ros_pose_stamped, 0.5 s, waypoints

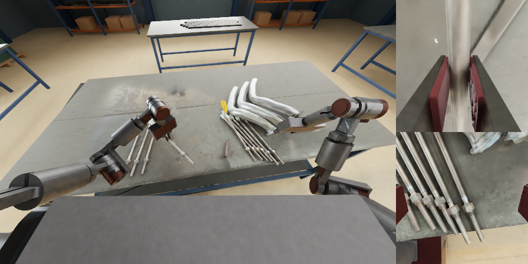R 470 -455 203, 37 -1 -93, 0 -100 1, 84. L 511 210 86, 0 -1 -100, 70 -72 1, 13. Base. Head 0 54. Camera 60 5 766, 59 1 -81, 0 -100 -2
right_pose: {position: {x: 0.4696, y: -0.4555, z: 0.2034}, orientation: {x: 0.982, y: 0.002, z: 0.189, w: 0.004}}
right_gripper: {position: 0.0840}
left_pose: {position: {x: 0.5107, y: 0.2104, z: 0.0860}, orientation: {x: 0.927, y: 0.376, z: 0.000, w: 0.004}}
left_gripper: {position: 0.0133}
base: {forward: 0.0000, left: 0.0000, turn_left: 0.000}
head: {pan: 0.000, tilt: 0.948}

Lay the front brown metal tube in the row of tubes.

right_pose: {position: {x: 0.4697, y: -0.4553, z: 0.2034}, orientation: {x: 0.982, y: 0.002, z: 0.190, w: 0.004}}
left_pose: {position: {x: 0.5372, y: 0.2669, z: 0.0823}, orientation: {x: 0.998, y: 0.059, z: 0.004, w: 0.001}}
left_gripper: {position: 0.0000}
base: {forward: 0.0000, left: -0.0001, turn_left: 0.000}
head: {pan: 0.000, tilt: 0.945}
